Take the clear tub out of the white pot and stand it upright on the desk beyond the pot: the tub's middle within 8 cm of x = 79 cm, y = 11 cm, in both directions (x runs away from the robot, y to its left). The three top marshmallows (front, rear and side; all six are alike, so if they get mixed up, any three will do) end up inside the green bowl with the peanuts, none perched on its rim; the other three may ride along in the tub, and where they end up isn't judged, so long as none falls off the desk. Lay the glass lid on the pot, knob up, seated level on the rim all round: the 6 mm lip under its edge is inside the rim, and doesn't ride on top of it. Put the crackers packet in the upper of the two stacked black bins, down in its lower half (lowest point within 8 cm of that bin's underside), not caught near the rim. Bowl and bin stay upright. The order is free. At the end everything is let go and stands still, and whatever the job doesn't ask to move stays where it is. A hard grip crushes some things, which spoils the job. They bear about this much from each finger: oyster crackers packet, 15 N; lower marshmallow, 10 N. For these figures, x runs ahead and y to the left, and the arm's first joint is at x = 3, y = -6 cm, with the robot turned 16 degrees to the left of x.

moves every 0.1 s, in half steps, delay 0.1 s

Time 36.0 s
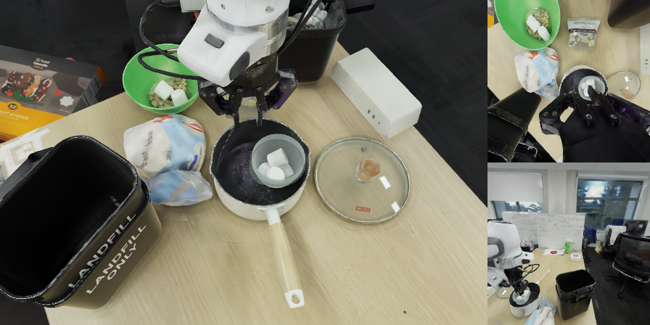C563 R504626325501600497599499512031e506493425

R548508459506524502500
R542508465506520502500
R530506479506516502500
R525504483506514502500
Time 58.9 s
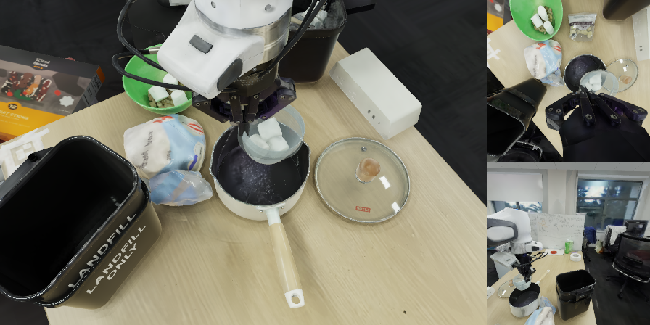C563 R502614316500600501600500509002e507494422

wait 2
R500500496
R500500496
R500500496
R500500496
hold
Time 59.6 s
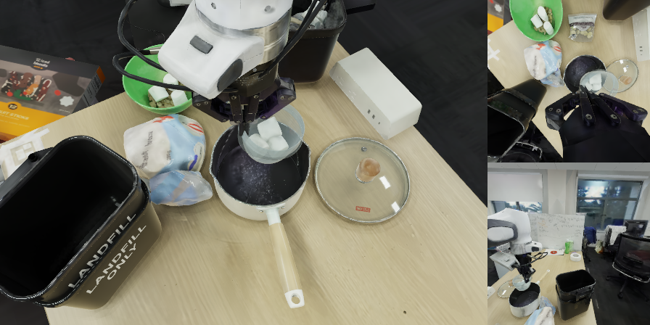C563 R502614316500600501600500509002e507494422

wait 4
R518500476500498500497
R535498453500496500497
R552498431500492500497
R560500415502492501497
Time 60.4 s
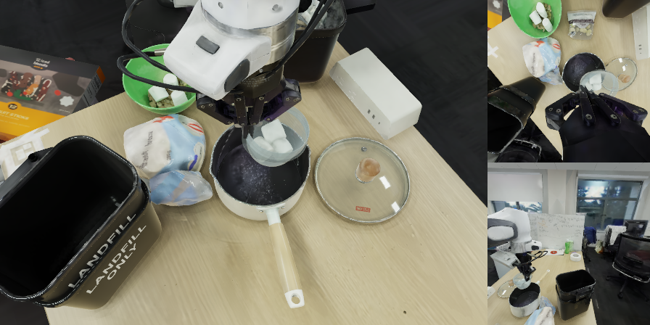C563 R504613313500600499599500511002e507495421

R561506409504492500497
R545510427504494500497
R546512425506496499497
R548512422506498499497
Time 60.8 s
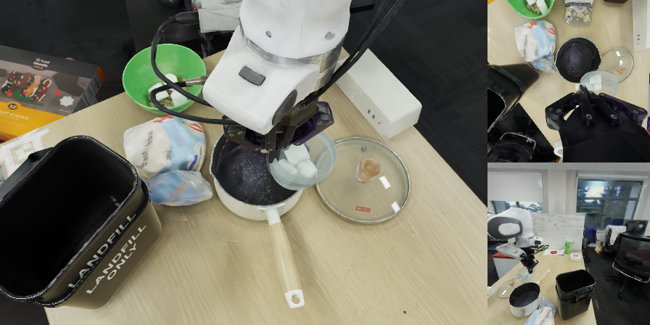C563 R512612302499600497599501516002e511501415

R556508413506498499497
R546510428506498499497
R549514424507498497497
R551516421507498497497
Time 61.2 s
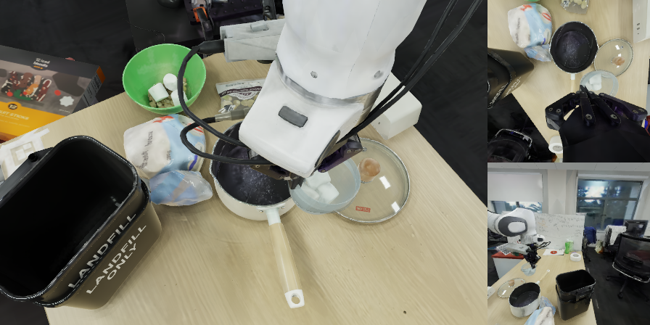C563 R519612294499600498598502519002e514507409

R556516413507498497497
R545516427505500496497
R543538430
R539556432505500496497
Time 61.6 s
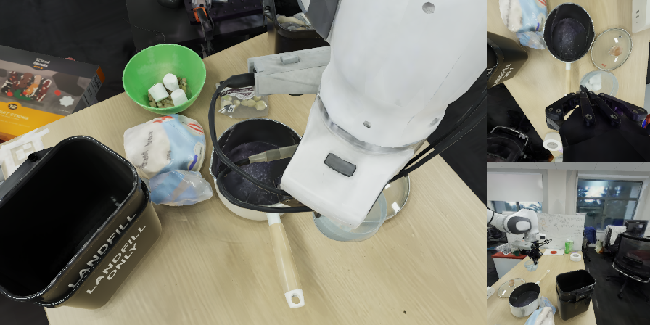C563 R527613284498600498598502521002e516517401

R538562437505500496497
R527582451505500496497
R517594466505502496497
R510592478505504496497
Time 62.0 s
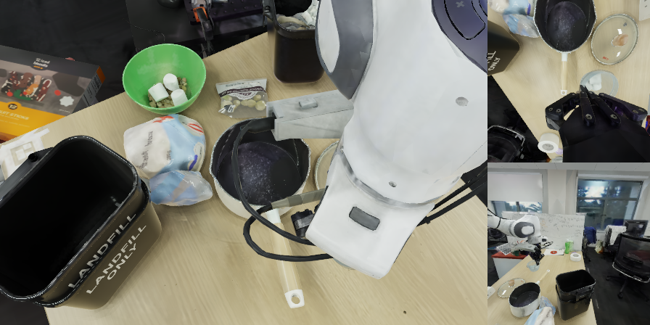C563 R530621278498600498597502523002e518525396

R506588483503504495497
R506578483502504494497
R508568484502504494497
R507554485500502496497
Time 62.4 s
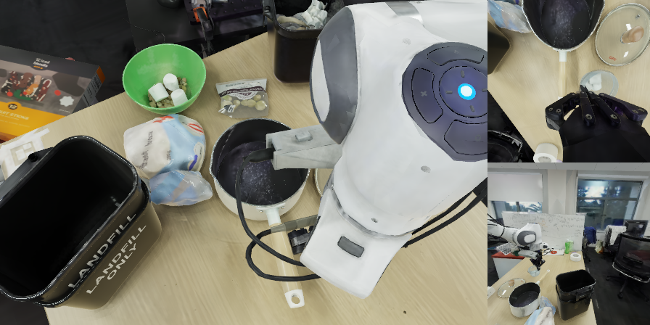C563 R530633277497600500597502522002e518532392

R507546485500502496497
R508540488499502494497
R508536488500504493497
R506530490502504494497
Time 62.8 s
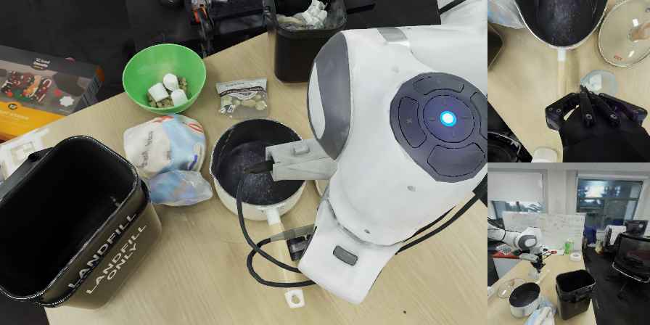C563 R531638277497600500597503523002e518536391

R505530492502504494497
R505530489502504494497
R506532490502504494497
R506532490502502494497
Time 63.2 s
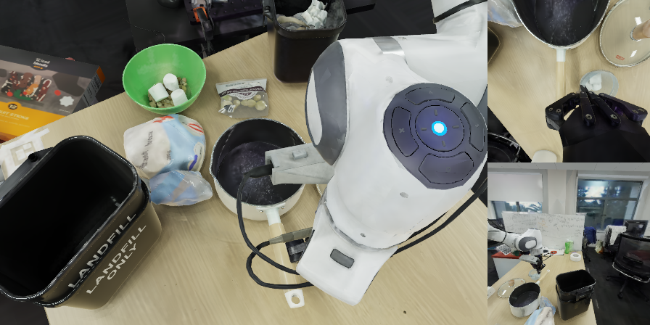C563 R531641277497600500597503522002e518537391

R506526490500502496497
R505522489500502496497
R505516489500504496497
R505514489502504494497
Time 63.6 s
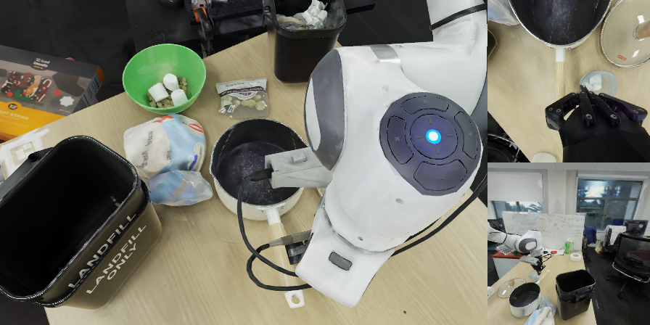C563 R531643277497600500597503523002e518538390

R504514491502504494497
R504514491502504494497
R503514495
R504512498
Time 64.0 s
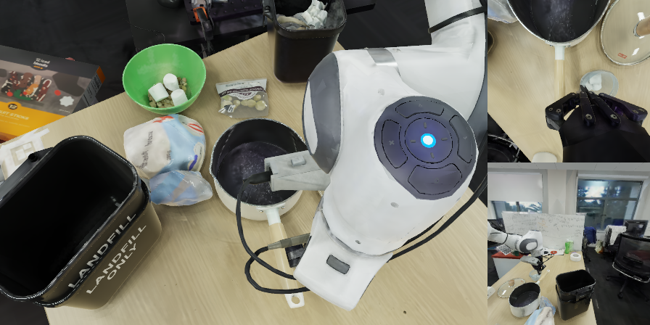C563 R531643276499600499598501521002e518539390

R503510502
R502510504
R501510506
R501510506
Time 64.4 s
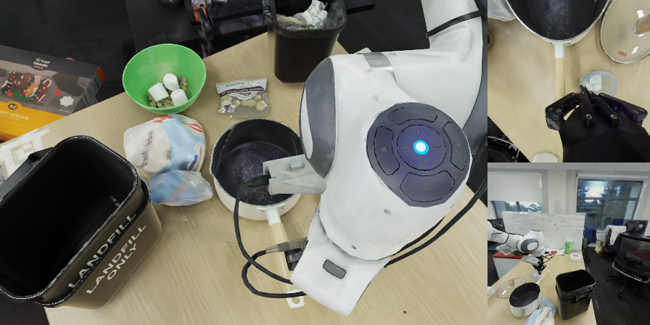C563 R531643275500600500598500521002e517541389

R501510506
R501510506
R501508506502500501527
R501510506502500501526
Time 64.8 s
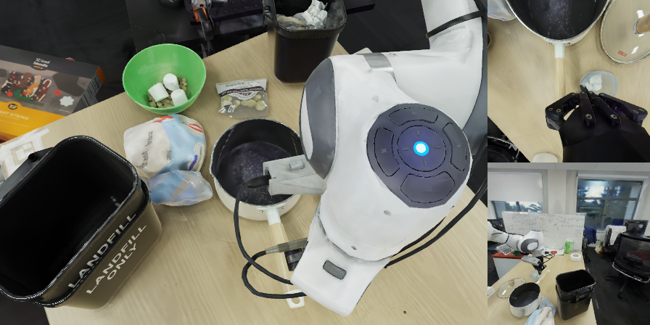C563 R531643275500600500598500521002e517541389

R501508506502500501526
R501504506500500500520
R502494501499500502511
R501486498
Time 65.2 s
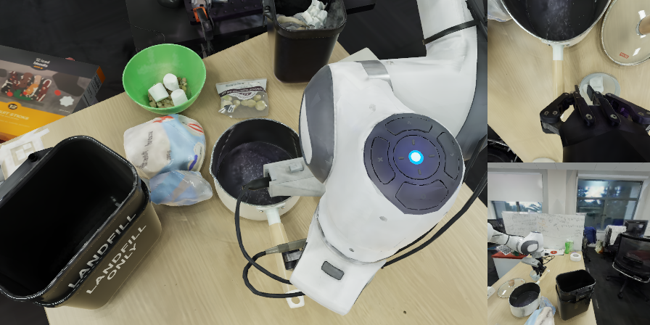C563 R531646276500600501598500521029e517542389

R501486498
R500488500
R499492502
R498494503
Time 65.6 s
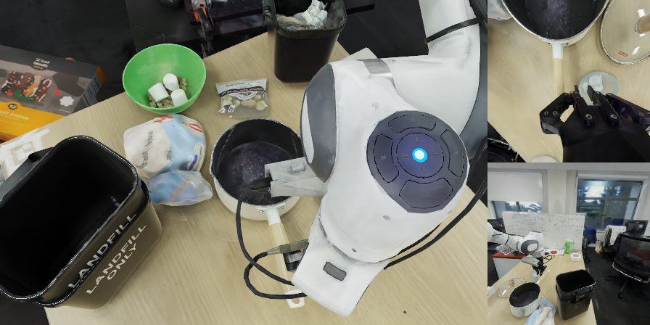C563 R532645275500600501598500521029e517542389

R497496505
R495498504
R494500506
R494478506
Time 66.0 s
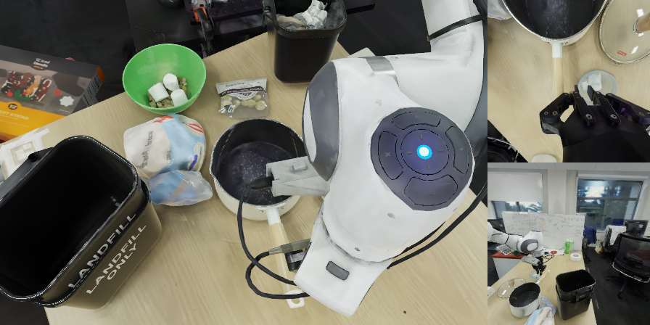C563 R532644275500600500598500521029e517541389

R496456507
R499434513
R501420524
R513432554503498499531
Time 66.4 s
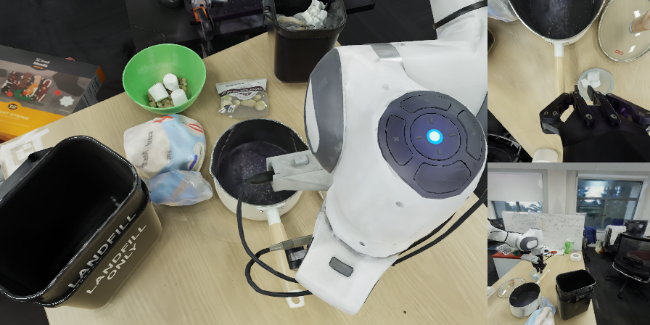C563 R532639274500600499598500521029e518538390

R527448577504498500531
R532466587504498500527
R538482593503500502518
R538490596501500503508
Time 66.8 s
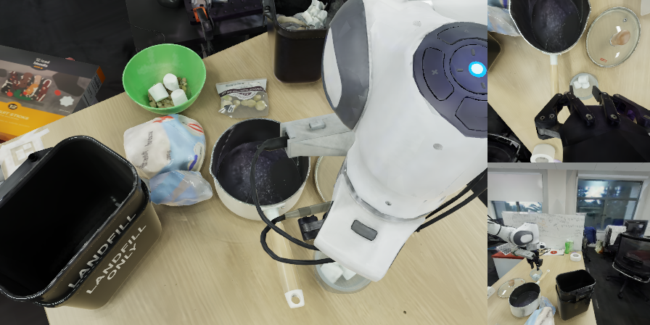C563 R537630282501600500598499521056e520527396

R538494593
R539494594
R539494594
R537492590
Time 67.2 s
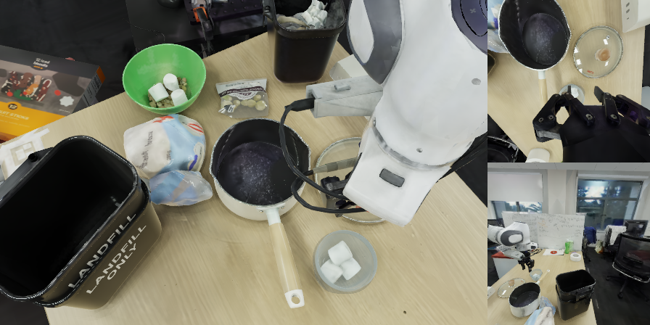C563 R544630295500600501598499521060e523517403

R534494584
R529494573
R522496562
R518496550
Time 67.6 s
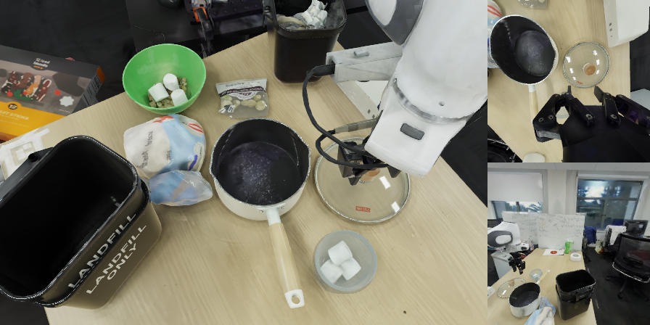C563 R551630308500600501598500521060e525510410

R514496537
R508494522
R506494516
R507496512
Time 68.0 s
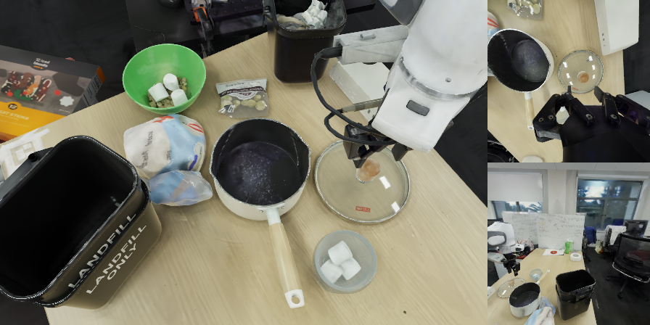C563 R553630313500600501598500521060e525507413

R507496512
R510496511
R511496512
R511496512
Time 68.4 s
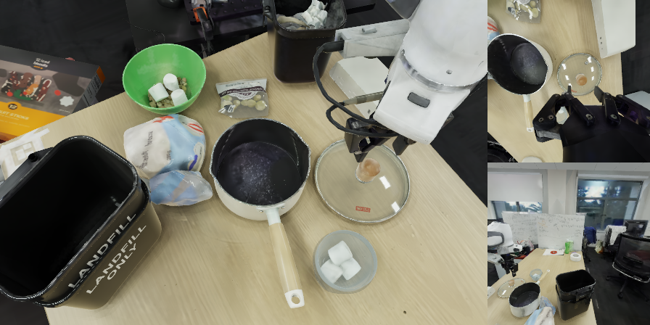C563 R554631315500600501598500520060e525506415

R508496505
R504494500
R502494497
R502494494
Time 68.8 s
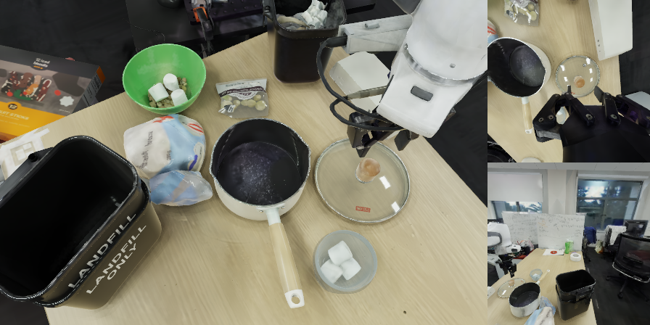C563 R555631317500600501598500520060e525505416

R503494492
R503494492
R502496494
R503498495
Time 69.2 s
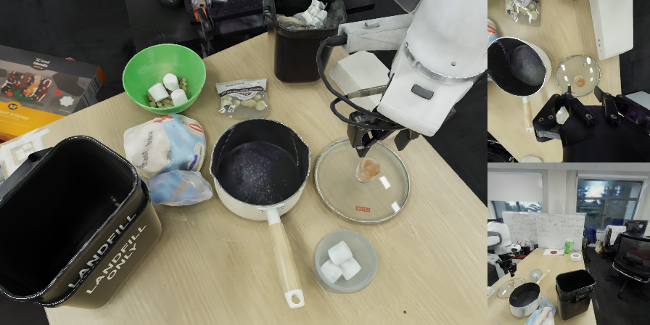C563 R555630317500600500598500521060e525505416

R502500497
hold
hold
R503524499
R503548499
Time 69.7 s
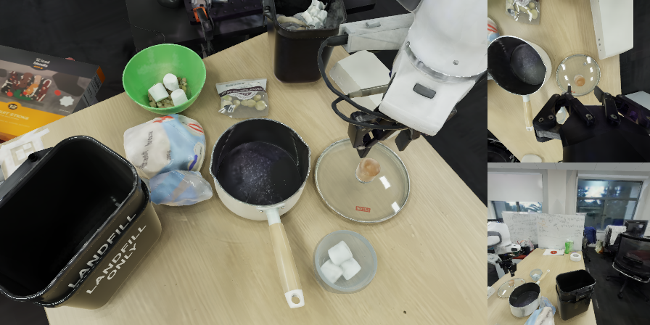C563 R555630317500600500598500521060e525505416

R502570501
R500580500
R499568497
R500558493
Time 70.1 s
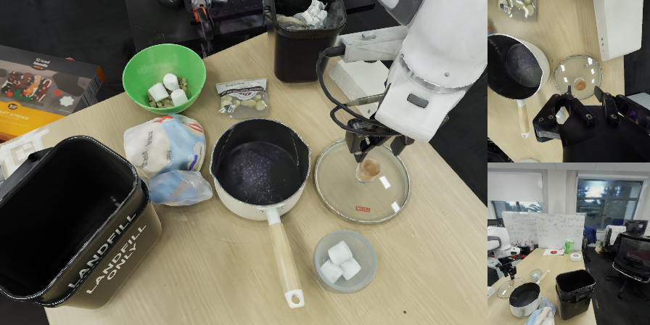C563 R555637318499600499598502522060e527507414

R501548491
R501540491
R503532492
R504530491
